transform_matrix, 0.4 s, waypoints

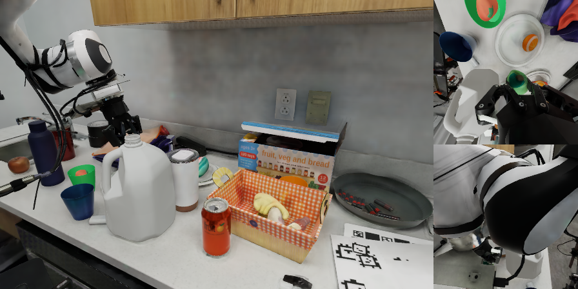R 493 346 141, 17 -28 -95, 90 44 3, 49. Camera 178 -348 448, 64 67 -38, 72 -70 -1
matrix: -0.410 0.897 0.166 0.493 0.853 0.442 -0.278 0.346 -0.322 0.028 -0.946 0.141; gripper: 0.049

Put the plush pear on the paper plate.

matrix: -0.364 0.928 -0.076 0.485 0.880 0.316 -0.354 0.374 -0.304 -0.196 -0.932 0.101; gripper: 0.010
